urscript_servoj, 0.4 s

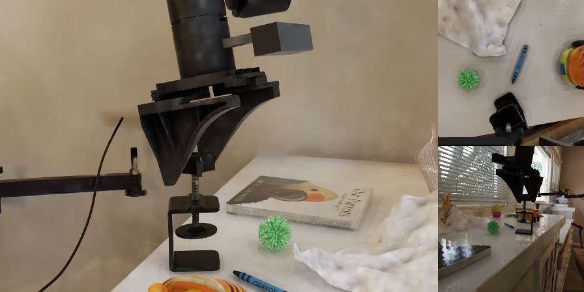R joints 14 118 109 -73 9 41, 385 101 110, 17 -11 -98, -45 -89 2, 73. Camera 421 -465 253, 0 98 -21, 100 0 0
servoj([0.2514, 2.0633, 1.9109, -1.2757, 0.1552, 0.7073])
rq_move(2)

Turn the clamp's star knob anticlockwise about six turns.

servoj([0.2459, 2.0624, 1.9484, -1.2854, 0.1454, 0.6854])
rq_move(131)
